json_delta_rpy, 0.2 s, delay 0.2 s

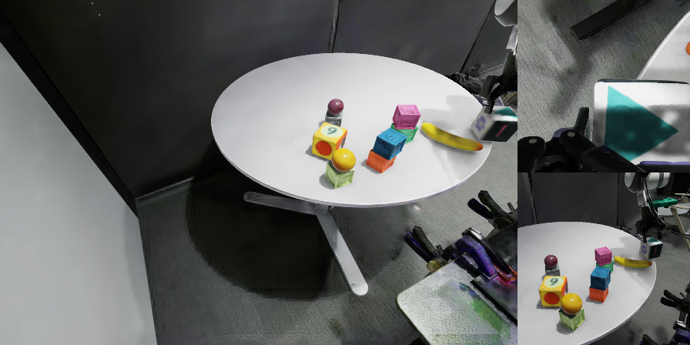R 420 -334 81, -32 21 -92, 53 85 1, 88. Camera 142 540 540, 66 -24 -71, -42 -90 -9

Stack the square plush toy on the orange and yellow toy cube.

{"arm": {"position": {"x": -0.9, "y": 1.0, "z": -4.1}, "grip": 0.99}}
